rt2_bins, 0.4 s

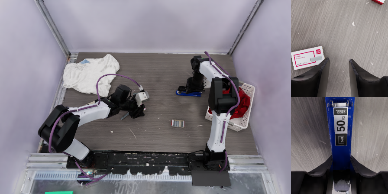R 413 -244 35, -1 -6 -100, -100 8 1, 25. L 254 31 75, 21 -77 -60, -94 -32 8, 32. Camera -166 -1 948, 50 2 -86, 1 -100 -1

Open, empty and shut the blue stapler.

0 129 128 128 126 127 130 255 128 128 128 128 128 128 164
